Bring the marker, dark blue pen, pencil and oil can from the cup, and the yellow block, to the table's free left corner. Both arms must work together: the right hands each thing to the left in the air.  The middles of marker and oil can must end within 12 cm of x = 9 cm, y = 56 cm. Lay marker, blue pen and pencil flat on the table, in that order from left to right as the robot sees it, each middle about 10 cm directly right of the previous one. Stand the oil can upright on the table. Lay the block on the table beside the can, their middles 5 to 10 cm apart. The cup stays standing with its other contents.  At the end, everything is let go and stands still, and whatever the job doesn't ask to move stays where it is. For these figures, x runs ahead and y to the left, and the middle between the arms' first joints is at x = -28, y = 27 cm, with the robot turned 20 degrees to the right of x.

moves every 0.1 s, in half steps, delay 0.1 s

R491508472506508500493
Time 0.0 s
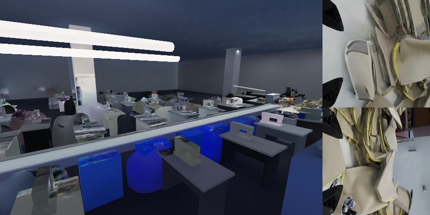C512 R999767999538525411408502461093e999743999 L999771999488558420401499514093e999752999

R482516443514518500493
R482502429512520498494e502554420
R484496428510520498491e496550410
R482506427512518502493
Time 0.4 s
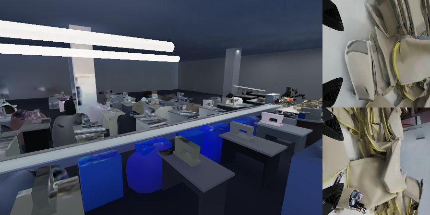C512 R999772999527535410404506474086e999751999 L999771999488558420401499514093e999752999

R484504430512518500494
R482502427510520498491
R480504425512522498492e527532399
R482508427512520500494e519522396
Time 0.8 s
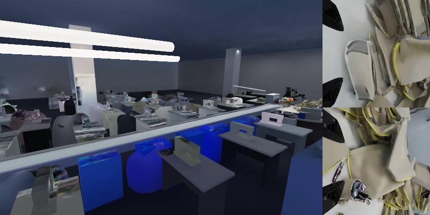C512 R999775999514545412401507488077e999761999 L999771999488558420401499514093e999752999

R480506425512518502491
R482510429514520498493
R482504427512520498495e537504405
R482508429514522498491e527494405
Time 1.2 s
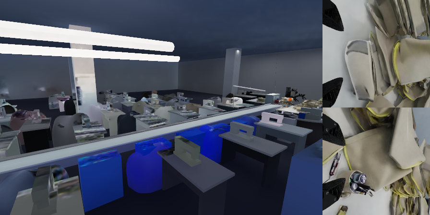C512 R999778999500554416400507504068e999764999 L999771999488558420401499514093e999752999

R478514429516522500492
R486512438514518498494
R483514446512520498493
R479518453514520500495e512480436
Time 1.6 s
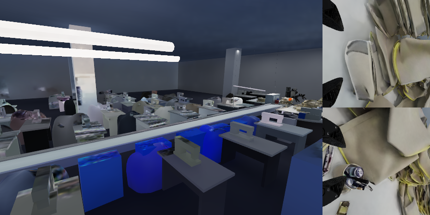C512 R999782999488563423402505520059e999762999 L999771999488558420401499514093e999752999

R485518464512516500500e496478444
R487510474508510500500
R494514484508508498500
R490514486508510500500
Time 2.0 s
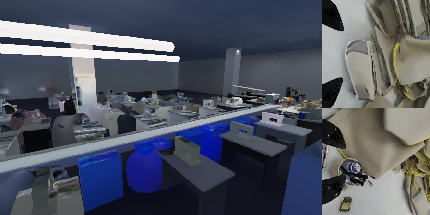C512 R999785999480569430405503530056e999759999 L999771999488558420401499514093e999752999

R488514488506510500500e483488476
R492510490506508500500e471488479
R490512492506506502500
R496508490504506500500
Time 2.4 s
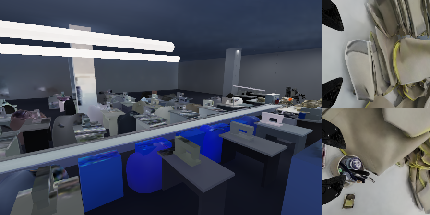C512 R999788999476572435407501537056e999757999 L999771999488558420401499514093e999752999

R492510492506506500500
R494508492504506500500e481488481
R496502496e476492489
hold
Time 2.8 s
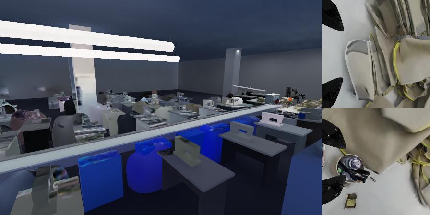C512 R999790999473574438409501541056e999755999 L999771999488558420401499514093e999752999

hold
hold
hold
R496512492500500500491
R490522482500500500491
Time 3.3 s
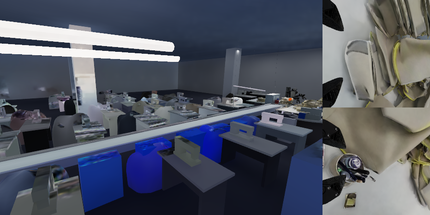C512 R999790999473574438409500541055e999754999 L999771999488558420401499514093e999752999

R487526480502500500494
R489524478e476486483
R489524478e474486483
R489526480
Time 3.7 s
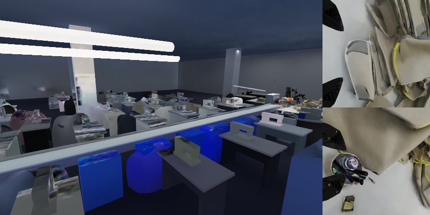C512 R999795999473575439409501541048e999753999 L999771999488558420401499514093e999752999

R494520486
R494512490
R496508490
R496508490e486492492
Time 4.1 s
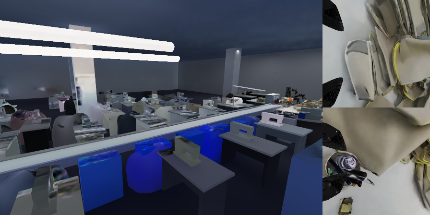C512 R999800999473575439409500541048e999751999 L999771999488558420401499514093e999752999

R496508492e484492492
R494510492
R498510492
R496508492
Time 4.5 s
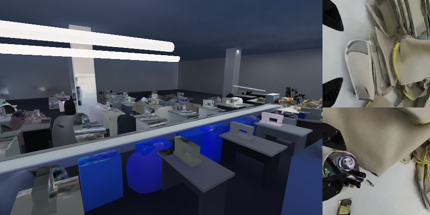C512 R999802999473575439409500541048e999750999 L999771999488558420401499514093e999752999

R496508492
R496510492
R496510494
R496510496
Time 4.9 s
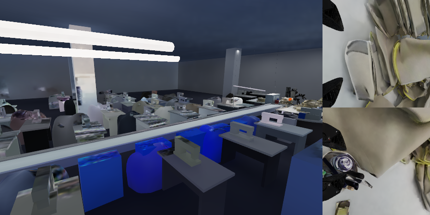C512 R999803999473574439409501541048e999749999 L999771999488558420401499514093e999752999

R496508498500500500489e488494496
R496508502500500500489e486496498
R496506504502500502460
R500506504502500502460
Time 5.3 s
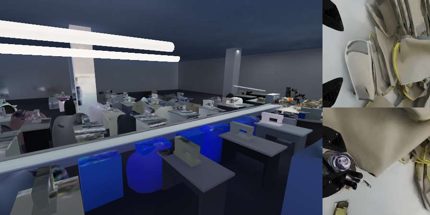C512 R999803999473574438409501541039e999748999 L999771999488558420401499514093e999752999

R500504504502500500463
R500504504502498500463
R500504504502498500463
R502504502
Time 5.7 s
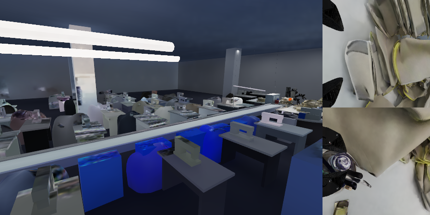C512 R999804999473574439409501541038e999748999 L999771999488558420401499514093e999752999

R502504502
R500504502
R500504502
R500504502
R500504502
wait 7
R500486502
R500468502
R500446496
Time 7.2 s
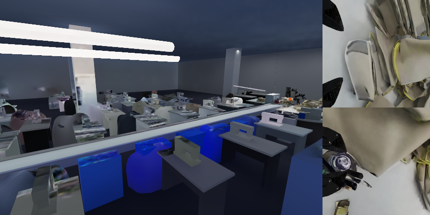C512 R999803999473575440408499540038e999748999 L999771999488558420401499514093e999752999

R496428490
R498416488494502500490
R498410488494502500490
R500410488494502498490
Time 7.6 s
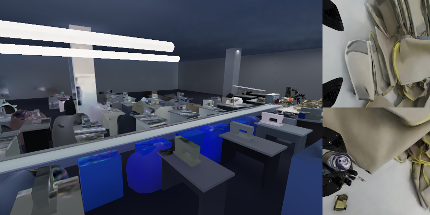C512 R999792999473576441408498540038e999747999 L999771999488558420401499514093e999752999

R500410488494502498490
R524422491494488498490
R550434493494472498490
R554440497496468500490
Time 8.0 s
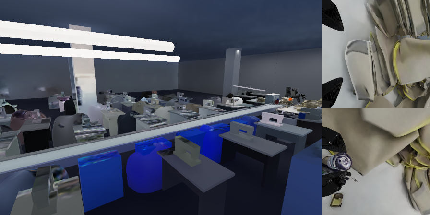C512 R999779999478575438406500533038e999744999 L999771999488558420401499514093e999752999

R554440499496470500490
R532458495494484498490
R508476492496496500490
R498488494
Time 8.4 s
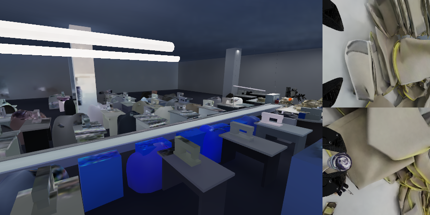C512 R999772999489575435401500517038e999742999 L999771999488558420401499514093e999752999

R500488494
R500488494
R500488494
R498490496
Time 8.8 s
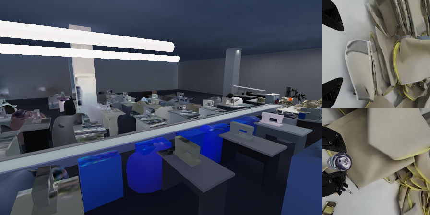C512 R999771999489575435401500517038e999741999 L999771999488558420401499514093e999752999

R498494498
R498496498
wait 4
R518498504498496500490e500504504
R565496522496480502490e502508506
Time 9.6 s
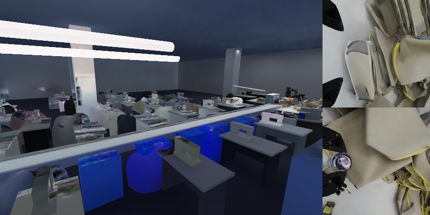C512 R999770999489574434401500517038e999741999 L999771999488558420401499514093e999752999

R635498554496460506490e506514512
R691504595496440508490e510518514
R726512644496426510490e509522520
R739524699500418508490e509524524
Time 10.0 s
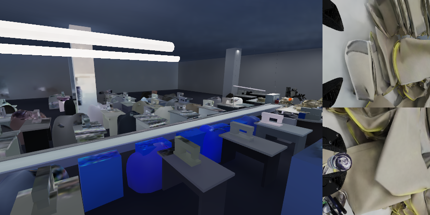C512 R999769999508572431401496485038e999744999 L999771999488558420401499514093e999752999

R727534746502412506490e509526526
R692536777504410506490e507526528
R648532788508416504490e507524526
R599522765508428500490e505520524
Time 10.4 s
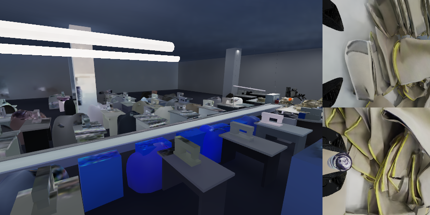C512 R999774999544574448428494430038e999748999 L999771999488558420401499514093e999752999

R558516714508444500490e501516522
R526510635506466500490e502510514
R509504554502486500490e500504506
R502502514
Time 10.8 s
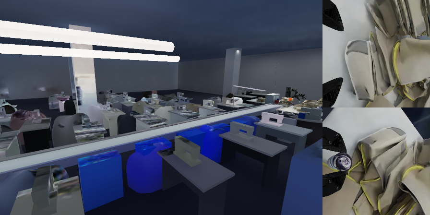C512 R999776999558575469455497411038e999751999 L999771999488558420401499514093e999752999

R500502504
R500502504
R500502504
R500502504
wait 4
L496504496e500500502
L484514482500506496500e500496504
L463528461500514494500e502492510
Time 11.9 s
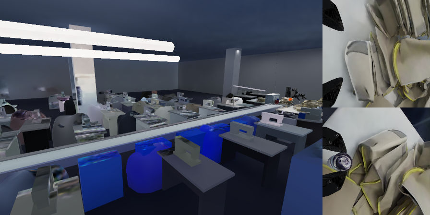C512 R999777999558575469456497410038e999751999 L999772999488558420401500515093e999752999

L440542444500518492500e504488514
L416552436496522492500e499486520
L386556431494526494500e499482522
L362556432492526500500e499480524
